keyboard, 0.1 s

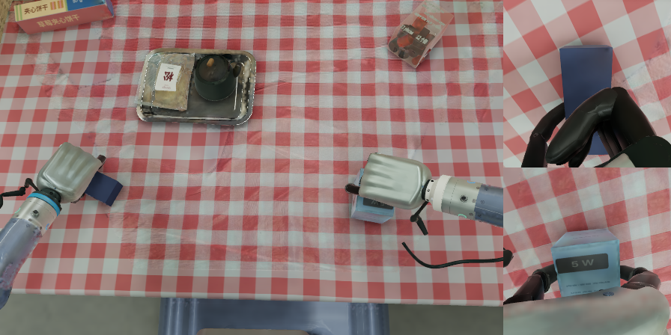R 186 811 204, 0 100 1, -95 0 30, 63, tips 3 90 127, -10 141 145, -16 91 88, -32 91 75, -50 89 66. L -386 841 250, -1 100 1, 46 0 89, 44, tips 10 91 118, 28 128 141, 27 87 81, 43 82 71, 59 85 60. Camera 873, -6 95 31, 100 6 0

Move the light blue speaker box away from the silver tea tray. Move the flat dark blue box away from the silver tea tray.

R> a1 z34 thumb -2 -11 8 index 1 13 -2 L> z35 thumb 2 -8 9 index -1 11 1
